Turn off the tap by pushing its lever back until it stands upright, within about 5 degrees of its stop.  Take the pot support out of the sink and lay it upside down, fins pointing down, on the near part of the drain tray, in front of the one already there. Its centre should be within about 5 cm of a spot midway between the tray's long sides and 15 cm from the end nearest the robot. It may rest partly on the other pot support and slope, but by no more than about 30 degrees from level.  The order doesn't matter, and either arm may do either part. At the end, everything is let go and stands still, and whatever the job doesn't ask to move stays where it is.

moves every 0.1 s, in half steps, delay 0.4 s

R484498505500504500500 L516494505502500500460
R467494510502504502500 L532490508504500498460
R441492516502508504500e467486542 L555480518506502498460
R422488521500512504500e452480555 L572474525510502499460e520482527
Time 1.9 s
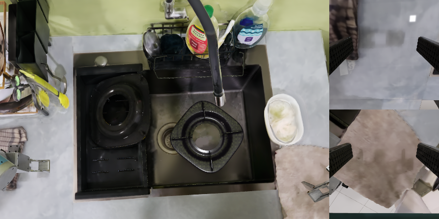C575 R599767276492597524577491563092e642744239 L398779278501600500600499506092e383747234

R408486526500512504500 L590468530514504497460e522478530
R396486527500516504500 L598464535514504497468
R390488528502516504500 L601462541516504497487
R392490531502516504500 L599462543520506495500
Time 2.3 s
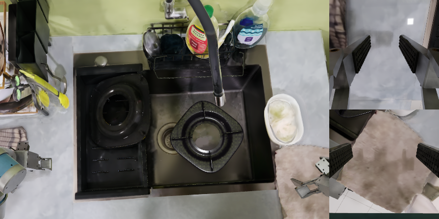C575 R584767280492597523583494555092e632743247 L412773283501600507600498505022e390745238

R394494531500518506500e417482534 L597464547524506496500e525478522
R390498530500518506500 L595466551526506496500e517478521
R397516535500518506500 L593468553528508496500
R405534538500518506500 L590468554528508494500
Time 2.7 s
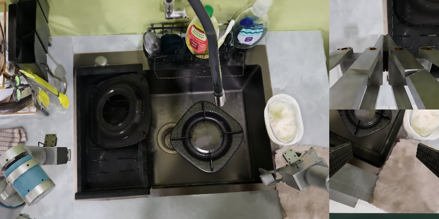C575 R565766285493597524590496543092e615741256 L430766291504598519600496501000e397741244

R427558541502518506500 L586468556530508494500
R445578540500516504500e466544466 L584470556532508494500
R463590538500514504500e477552458 L582470558530508494500
R474596534500512504500 L580470560530506496500
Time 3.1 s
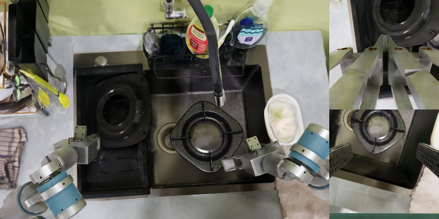C575 R543770293492597524596501528092e601741258 L451758302509592539600493493000e402737248

R486582531500510504500 L578472560532506494500
R490564525500508502500 L578472562534508494500e523526486
R493544518 L574472567534510494500e525534480
R493526512500502502500e489514483 L571474569535508492500
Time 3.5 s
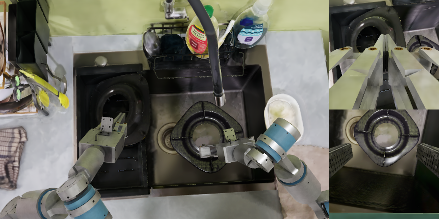C575 R534790301492597525598504517092e596749252 L469749315515578560599492485000e406737248

R495508508e489512487 L567476569534508494500
R496496504 L561476570534508494500
R498494502 L559476574536508495500e521546463
R498494502 L557478574536510495500e529552456
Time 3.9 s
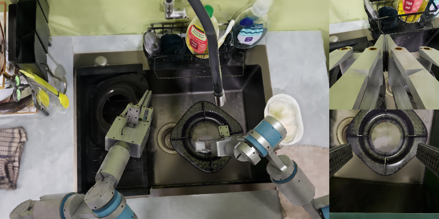C575 R533802305493597525599504512092e596753248 L487741330524558578597493476000e410741246

R498494502 L546486561528508494500
R498496502 L539490551524506496500
L524494536516504497500e522522477
L515498521510502499500e524522478
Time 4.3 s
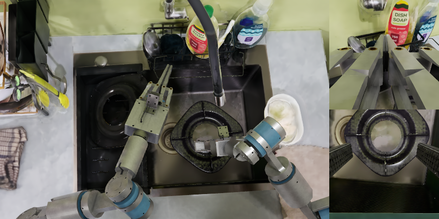C575 R533803304492597524599505512092e595755246 L501735345532533589594497467000e411747241

L505506510
Re492506493 L500506504
Re492506493 L496508502
L498506502
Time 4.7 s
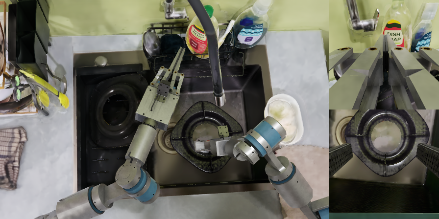C575 R533802304492597524599505512092e595755246 L506731354535519592593501464000e414751237

L498506502
L498506500
L498504500
hold
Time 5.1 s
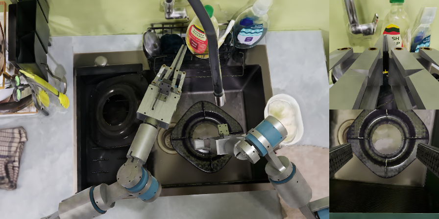C575 R532801306492596525599505512092e594755246 L506732354535519592593501464000e415752237

hold
hold
R503510492498500498460 L501500512
R503520486496500498460 L502500526
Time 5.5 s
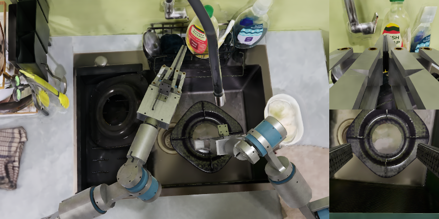C575 R533801305492597525599505512092e594755246 L506732354535519592593501464000e415752237

R502534476492500495460 L505498542
R502546468488500495470 L508496555498500500500
R503558462488502495486 L506494553
R505566460486502493500 L505492544
R502558474490500493500 L502488532
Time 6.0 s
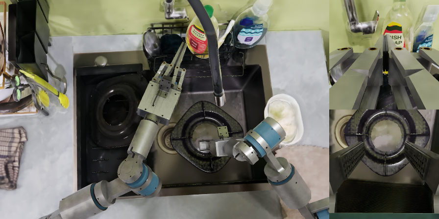C575 R533805302494597522599504512045e594756244 L507733359535520592593501464000e416750238

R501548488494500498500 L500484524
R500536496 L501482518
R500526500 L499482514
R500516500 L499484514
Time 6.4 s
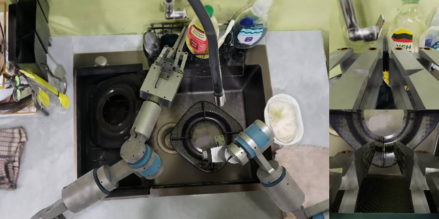C575 R534818295498599513599500511031e592759241 L508732369535521591593500464000e419745243

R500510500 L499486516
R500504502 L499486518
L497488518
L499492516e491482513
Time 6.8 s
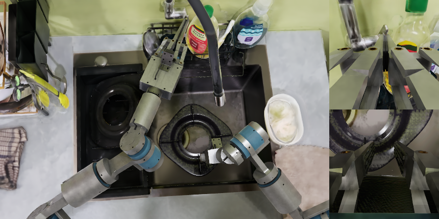C575 R533824295498599512599501511031e592760239 L508729372535521591593500464000e419741245

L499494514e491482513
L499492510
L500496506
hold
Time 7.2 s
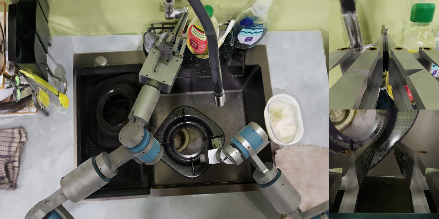C575 R533824295498599512599501511031e592760239 L508726376535520591593499464000e419738248

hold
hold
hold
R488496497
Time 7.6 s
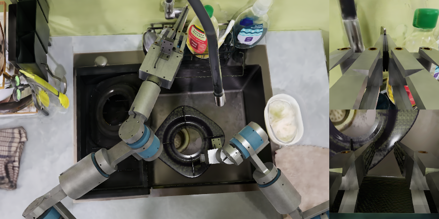C575 R533824295498599512599501511031e592760239 L508725378535520591593500464000e419736249

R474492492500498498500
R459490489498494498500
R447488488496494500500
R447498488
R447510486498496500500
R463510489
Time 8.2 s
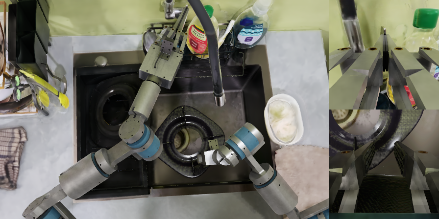C575 R527824293499599510599500513031e587759240 L508725378535520591593500464000e419736249

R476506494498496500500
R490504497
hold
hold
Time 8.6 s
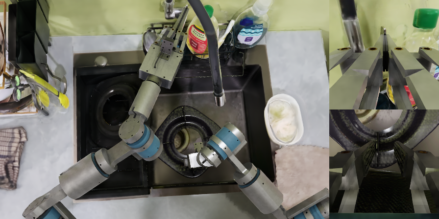C575 R518825290499600509599500516031e581757240 L508725378535520591593500464000e419736249

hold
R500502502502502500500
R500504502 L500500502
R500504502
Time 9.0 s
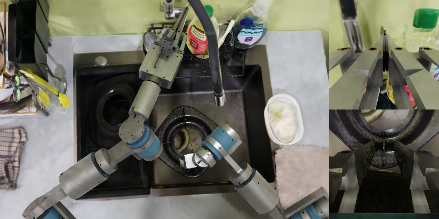C575 R518825290499600508599500517031e579757241 L508725378535520591593500464000e419736249

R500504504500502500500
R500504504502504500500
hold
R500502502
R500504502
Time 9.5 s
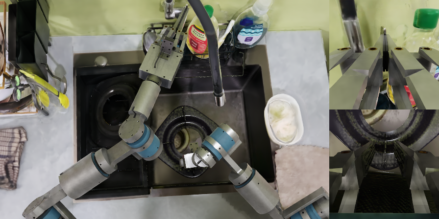C575 R517826291499600509599500516031e579757241 L508725378535520591593500464000e419736249

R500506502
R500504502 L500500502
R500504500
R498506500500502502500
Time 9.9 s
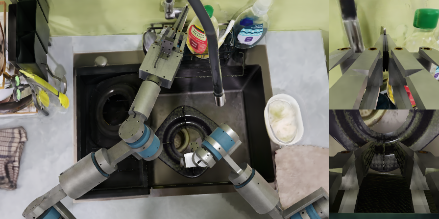C575 R517826292499599510599500515031e579757240 L508725378535520591593500464000e419736249

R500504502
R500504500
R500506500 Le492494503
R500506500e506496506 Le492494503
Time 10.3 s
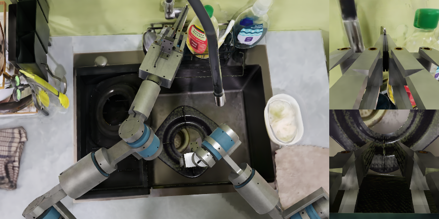C575 R517827292499599510599500515031e579757240 L508725378535520591593500464000e419735249

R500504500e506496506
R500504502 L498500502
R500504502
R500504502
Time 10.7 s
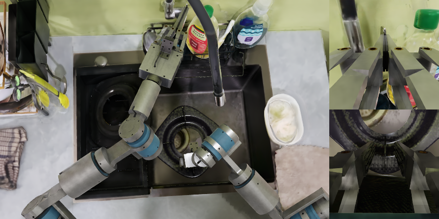C575 R517829291498600509599500514031e580758240 L508725378535520591593500464000e419735250

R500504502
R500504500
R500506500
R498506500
